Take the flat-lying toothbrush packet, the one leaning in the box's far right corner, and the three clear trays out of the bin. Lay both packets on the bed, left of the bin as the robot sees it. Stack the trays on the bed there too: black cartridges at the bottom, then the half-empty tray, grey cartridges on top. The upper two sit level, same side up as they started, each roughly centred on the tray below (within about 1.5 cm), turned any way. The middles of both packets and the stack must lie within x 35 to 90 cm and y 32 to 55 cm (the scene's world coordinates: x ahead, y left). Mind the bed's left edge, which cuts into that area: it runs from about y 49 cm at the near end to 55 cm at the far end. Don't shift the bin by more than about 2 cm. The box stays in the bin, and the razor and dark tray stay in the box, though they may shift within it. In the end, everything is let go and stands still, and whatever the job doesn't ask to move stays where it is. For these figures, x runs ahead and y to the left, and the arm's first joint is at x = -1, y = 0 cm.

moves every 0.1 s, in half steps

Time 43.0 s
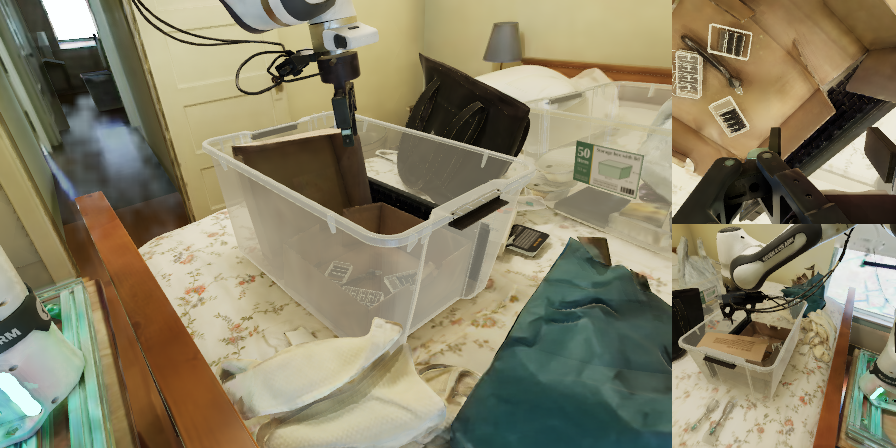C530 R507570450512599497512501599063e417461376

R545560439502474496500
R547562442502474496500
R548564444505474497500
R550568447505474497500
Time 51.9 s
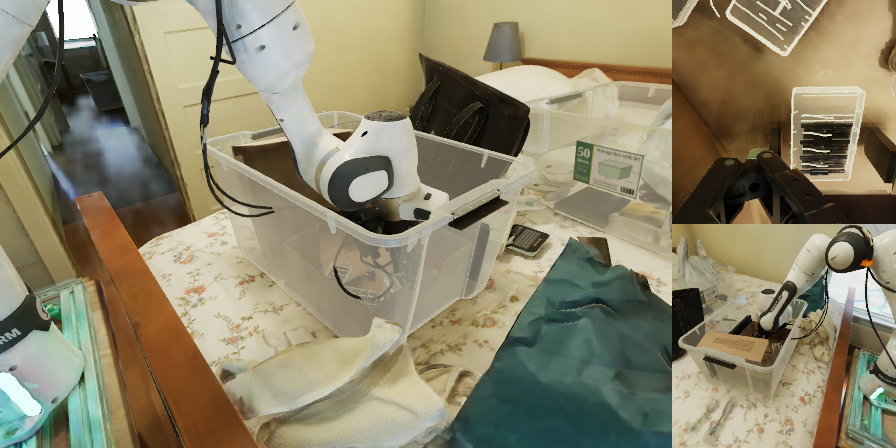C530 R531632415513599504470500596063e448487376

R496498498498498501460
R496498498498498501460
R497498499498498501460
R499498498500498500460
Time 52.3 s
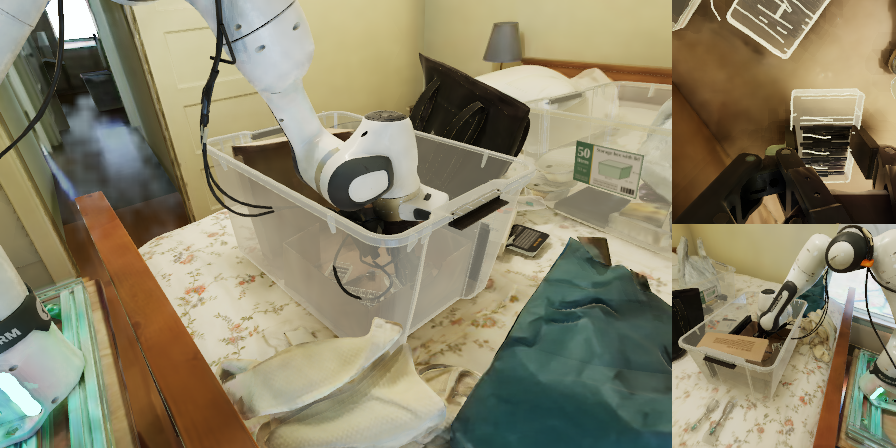C530 R531632414513599504471500596043e448487376

R499498498500498500460
R500498500500498500460
R500498500500498500460
hold
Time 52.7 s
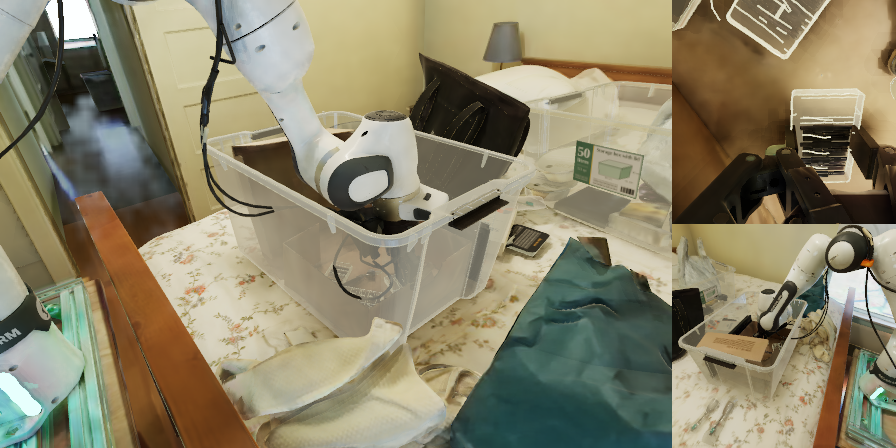C530 R531632415513599504470500595043e448487376

R492484495
R484468493
R473438497
R465412504
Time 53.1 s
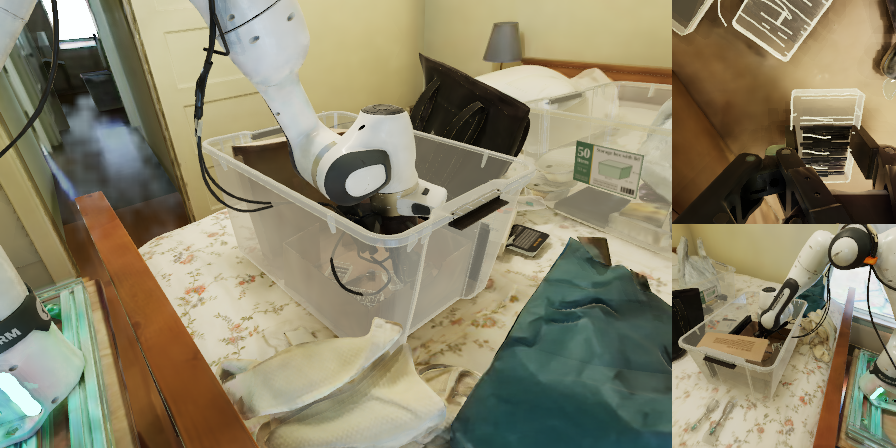C530 R529628414513599505470499595043e446484375

R461400513500502500490
R460398519498506501490
R460406526497512499490
R462414530497520499490
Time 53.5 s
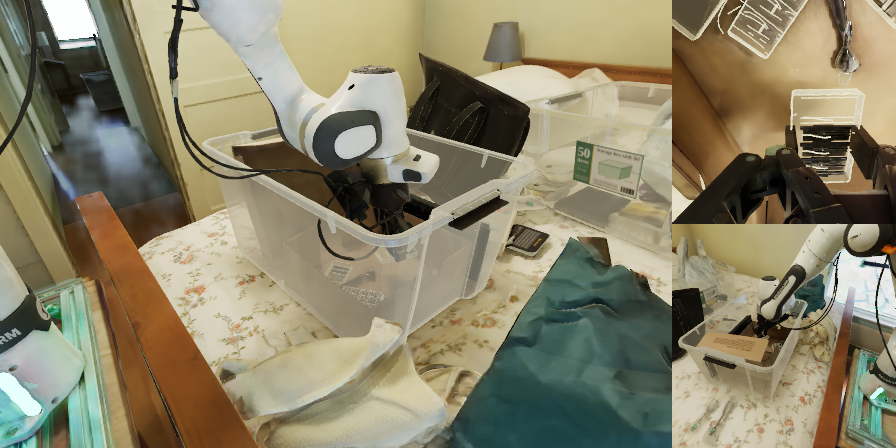C530 R525613417512599505470499595043e438474373

R454402541497526499490
R450388553497532499490
R444372563499534498490
R440364572498534497490
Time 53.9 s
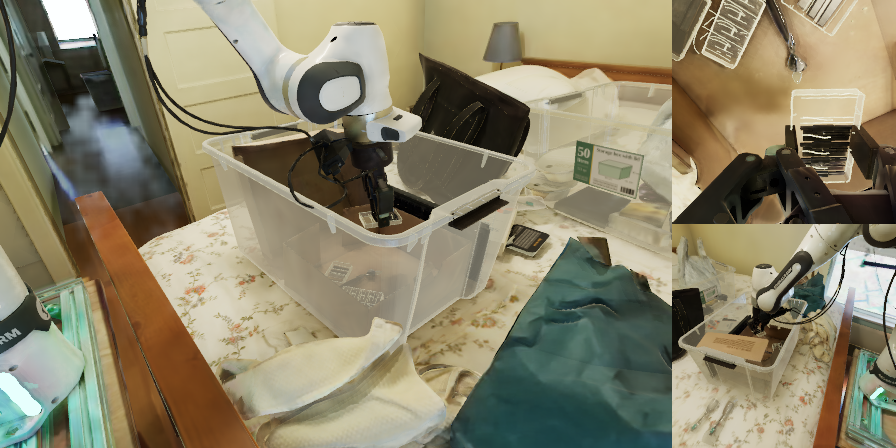C530 R519600425511599504480499598043e429467373

R437364574498534497490
R437366574497534495490
R440372575497534495490
R441376577497534495490
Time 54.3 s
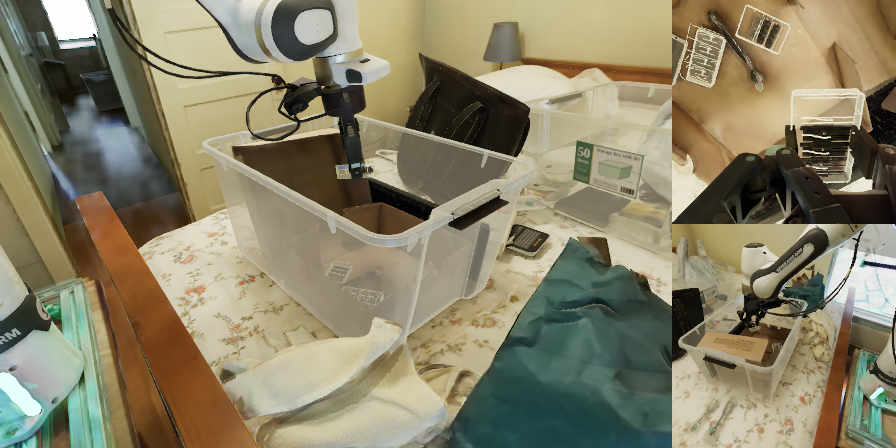C530 R508580437512599502494499600043e417459371

R443378580498536497490
R443382585498536497490
R438386588498536497490
R433390591497534495490
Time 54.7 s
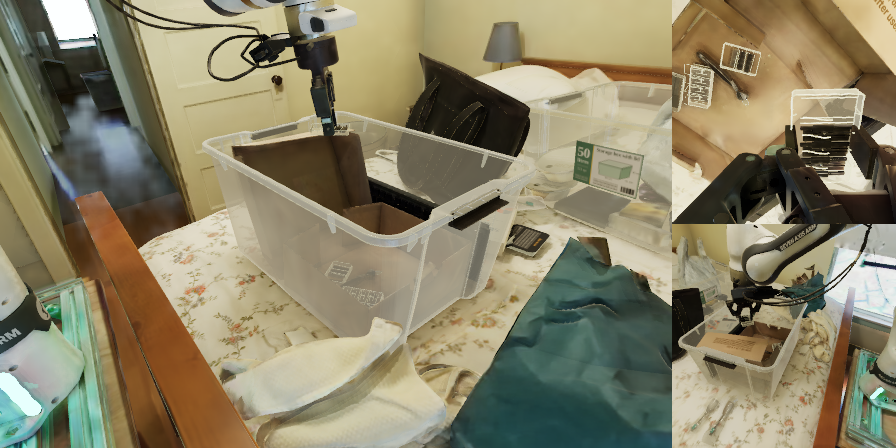C530 R494559449511599500510499600043e408455368

R425396593497534495490
R417402595497534495490
R422422585497532495490
R430440574497530495490
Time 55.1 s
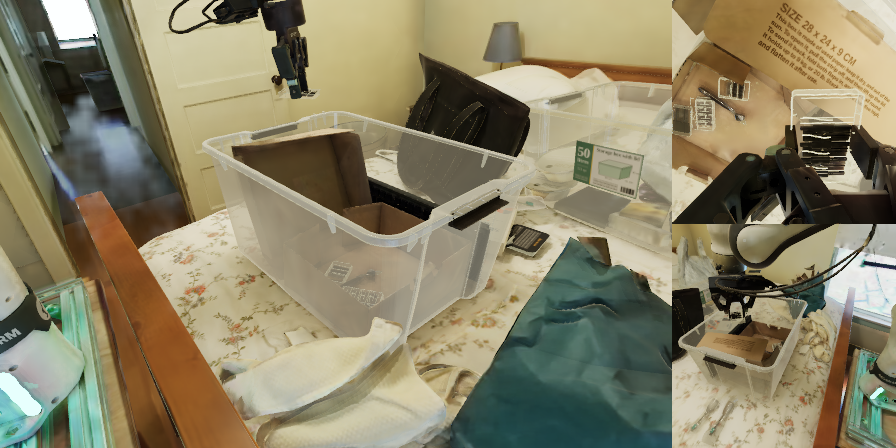C530 R480545461511599497522500597043e403454368

R440454563499528494490
R439468559499528494490
R435476555500526496490
R429482553500526496490
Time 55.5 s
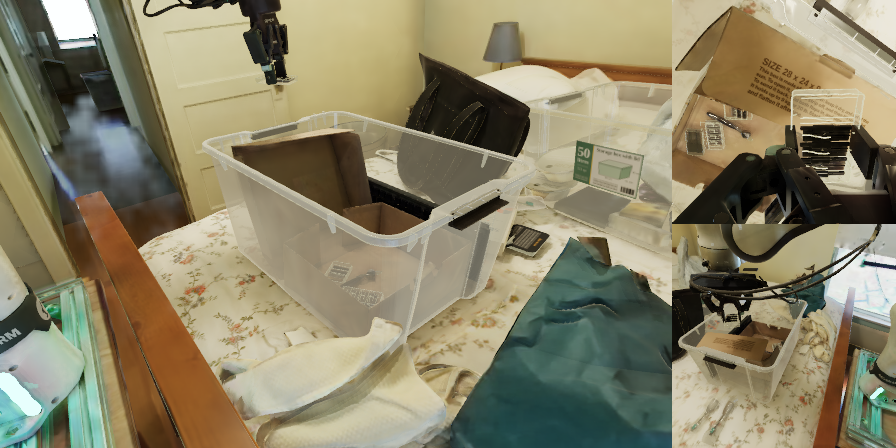C530 R468540468511599496532500595043e400453369

R424494549500526496490
R421504547500526496490
R419512543499526494490
R420526538499526494490
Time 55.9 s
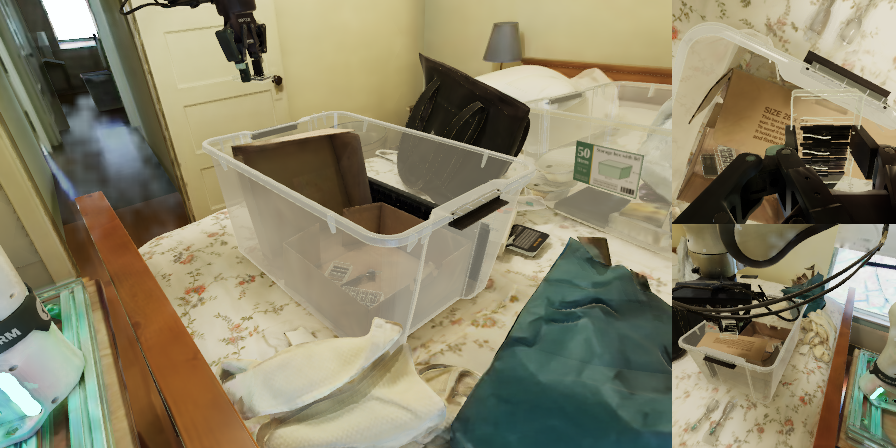C530 R456540472510599495540501592043e398453369

R422538532499526494490
R423546531500526496490
R431558529501524495490
R438566532503524494490
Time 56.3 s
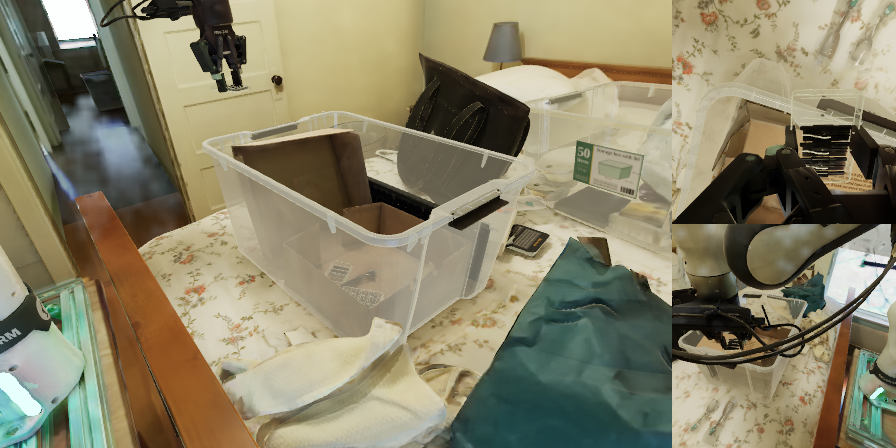C530 R442546475509599491550503587043e395453370

R442574536503524494490
R451586538506524494490
R456594540506524494490
R462600541506524494490
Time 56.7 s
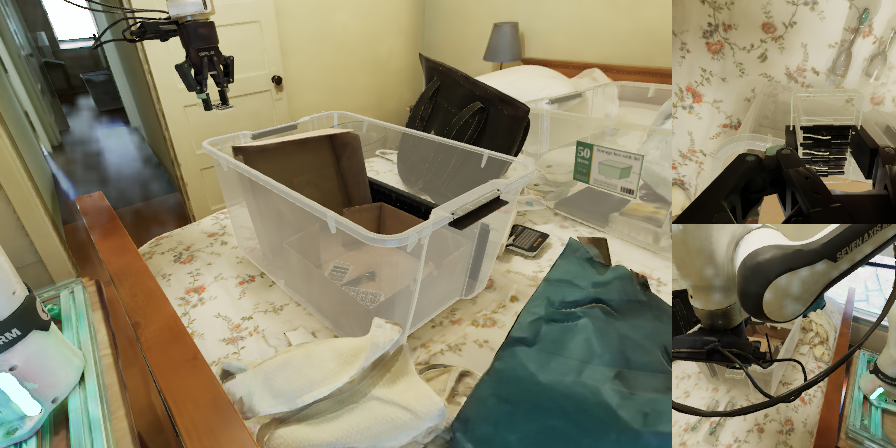C530 R433554476509599490556503582043e394454372

R468604540506526494490
R472606540506526494490
R476608538506524494490
R480610537506524494490
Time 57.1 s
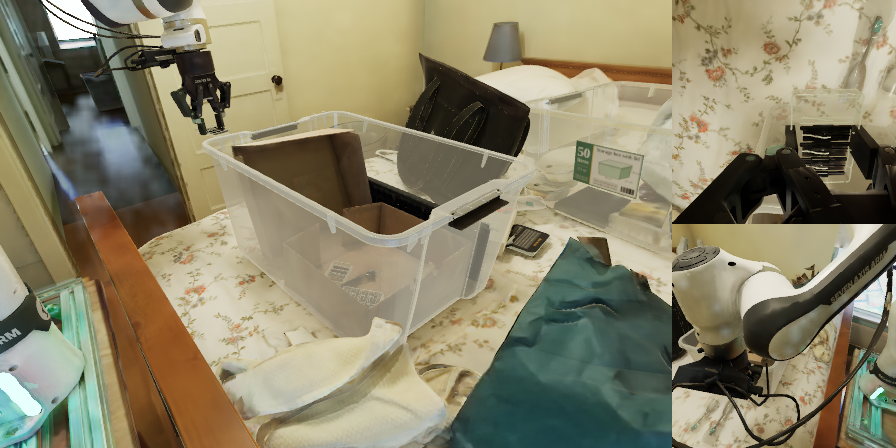C530 R427570477508599488565504576043e395456378

R484610535506524494490
R485610534506524494490
R485612534506524494490
R486612536506524494490
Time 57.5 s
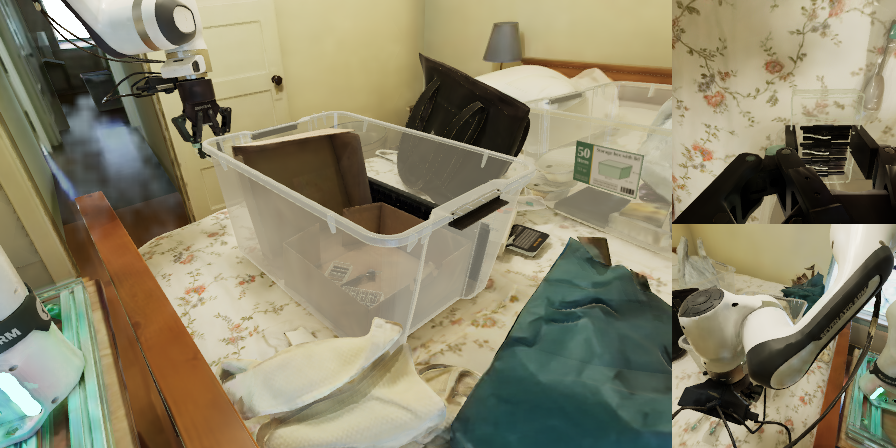C530 R424582477507599488571504570043e396459383

R488614535506524494490
R490614534506524494490
R491616533506524494490
R493616532506524494490
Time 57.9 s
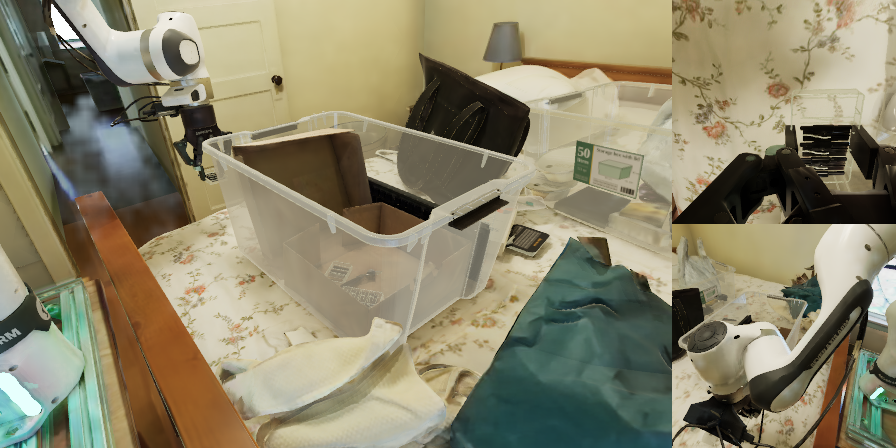C530 R421596478506599487577504563043e397464390

R495618531505520492490
R496618533505516492490
R499612533506514494490
R501588534506512494490
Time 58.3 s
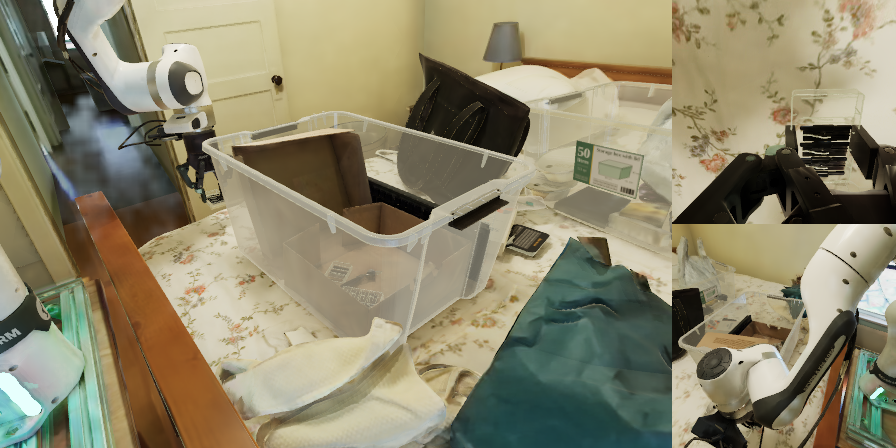C530 R419611478505599486581504558043e398470397

R505576536506510494490
R508566537508508493490
R508562537507506491490
R507558535507506491490
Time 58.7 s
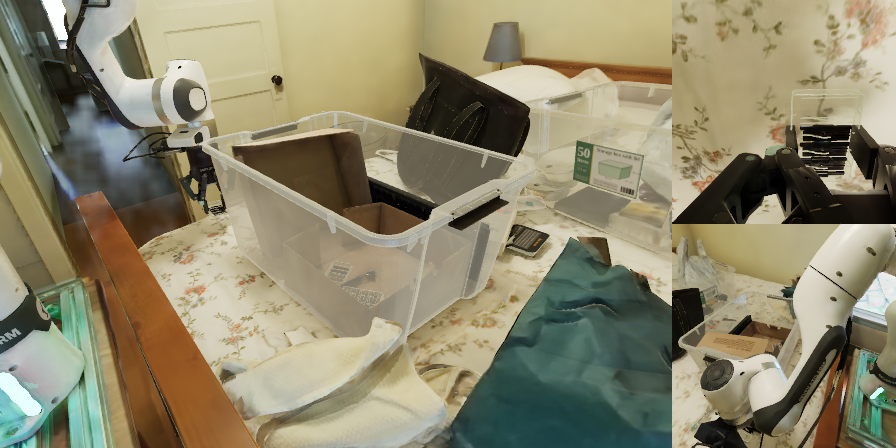C530 R419620478505599486582504556043e399474402

R508554533505506492490
R508548533505504492490
R510544533506504494490
R510542533508504493490
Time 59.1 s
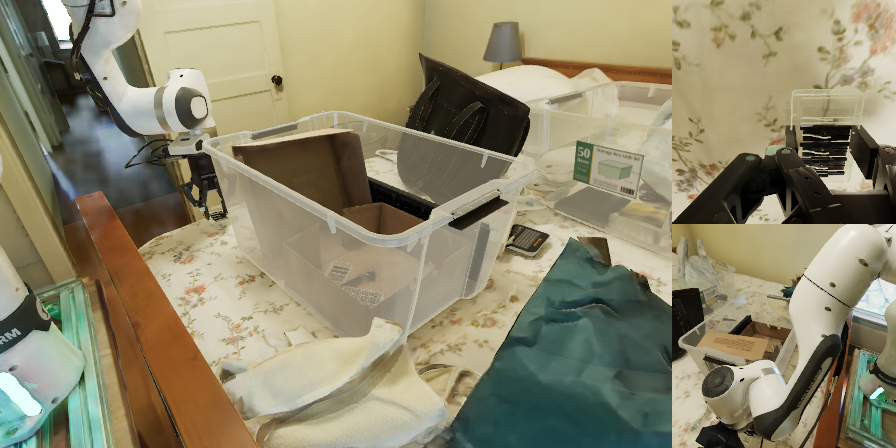C530 R418624478505599486583504556043e399477404

R509542532508504493490
R509542532505504492490
R508536530505504492490
R509530532505504492490
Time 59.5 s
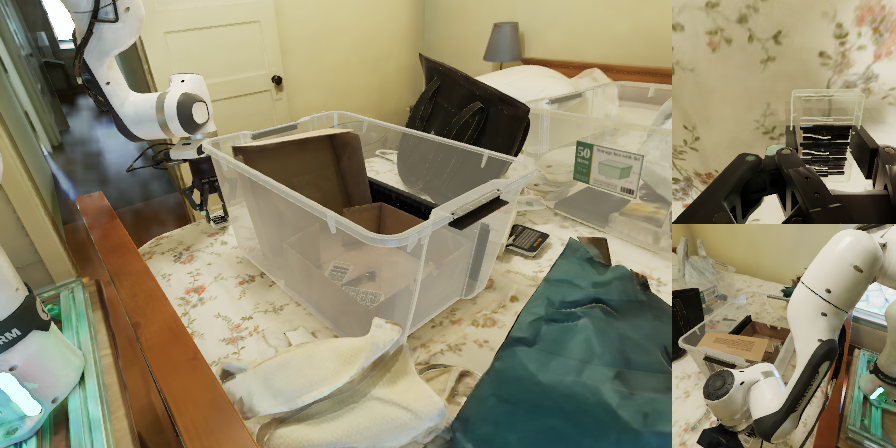C530 R418627479505599486582504556043e400479405

R511526531507504491490
R510522529507506491490
R510522529507506491490
R509522527506504494490
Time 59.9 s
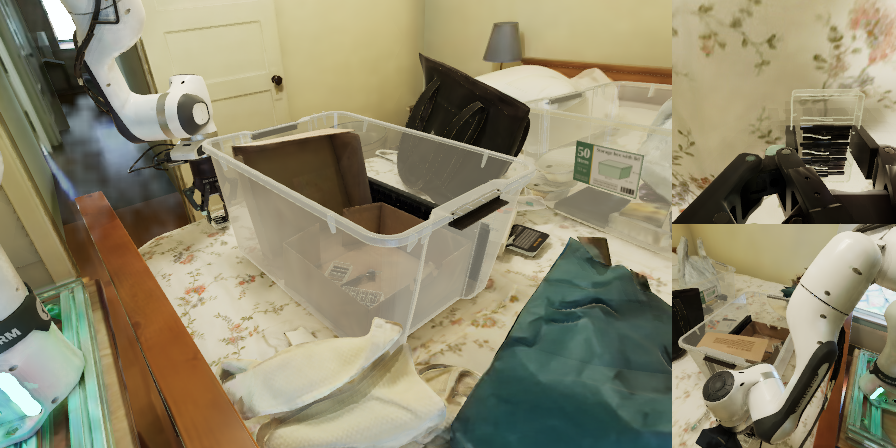C530 R419627480506599487583503556043e399479406

R507520524504504495490
R506516518
R504510511
R503502505
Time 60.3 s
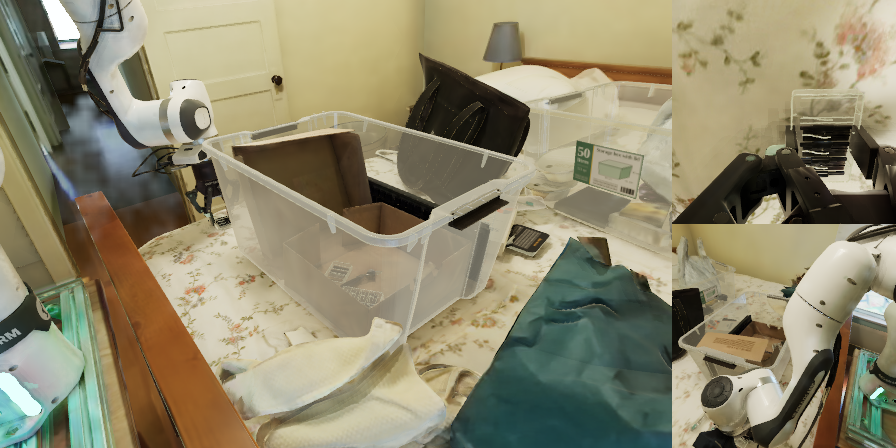C530 R419630482507599488584500554043e399482408

hold
R501494497
R498494497
R497494495
R497494495
R497496495
R497496495
R497496495
R497496495
R497496495
R499496494
R499496494
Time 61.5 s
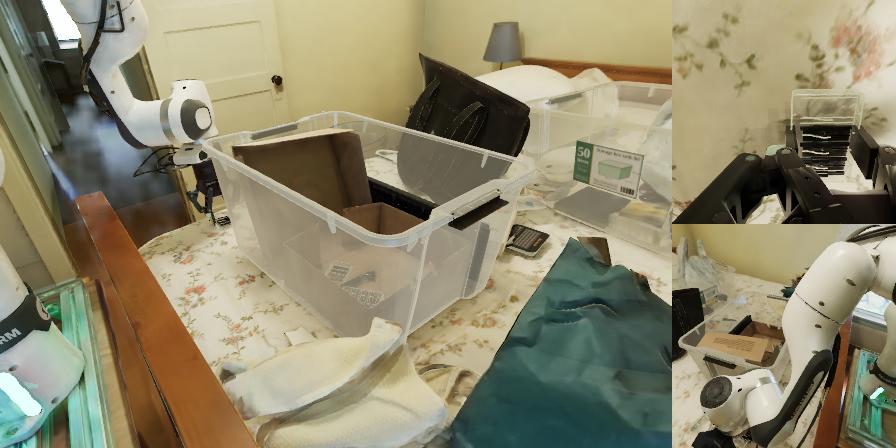C530 R420630483508599488584500554043e399482408

R499496494
R498496497
hold
hold
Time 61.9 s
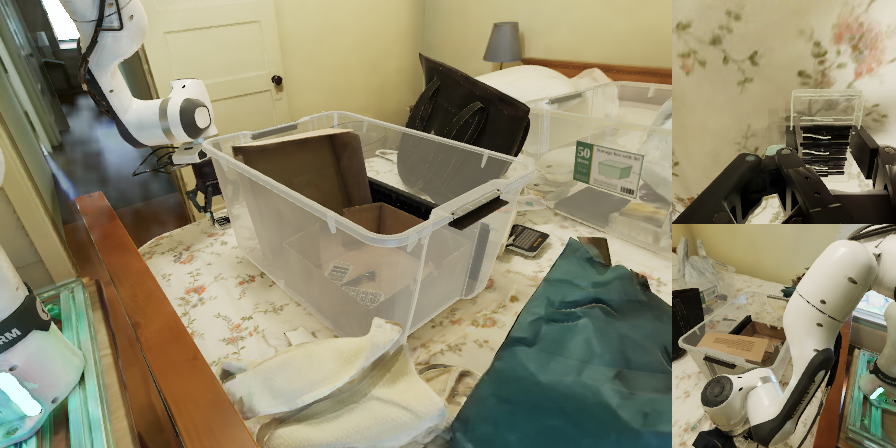C530 R420630482508599488584500554043e399482408

hold
hold
hold
R500502500500500500520
R500500500500500500520
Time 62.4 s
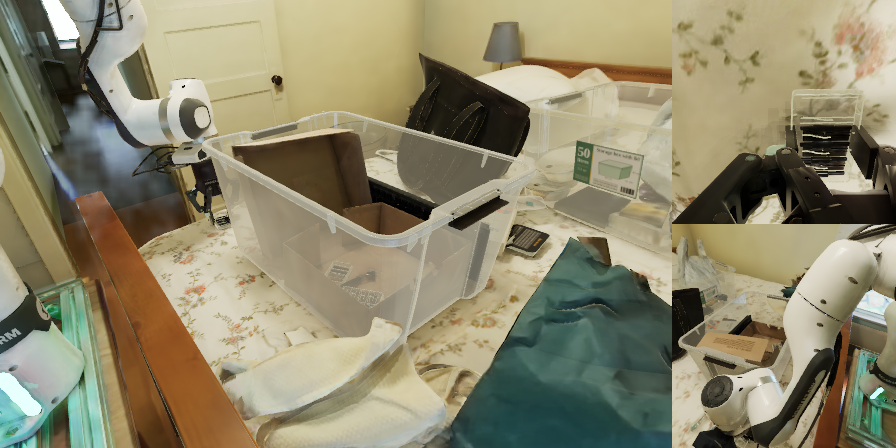C530 R419630482508599488584500554047e399482408

R500500500500500500520
R500500500500500500512
hold
hold
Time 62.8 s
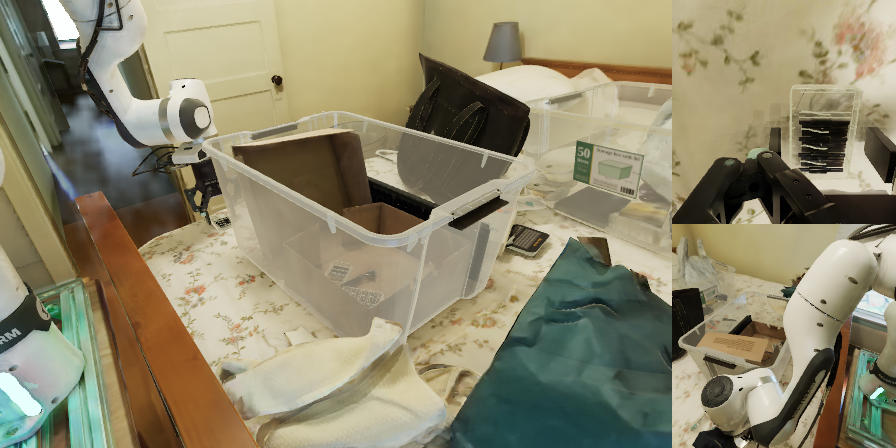C530 R419629482508599488584500554063e399481407

hold
R499472491
R499444482
R501414478
R505392476
R511364475499496503500
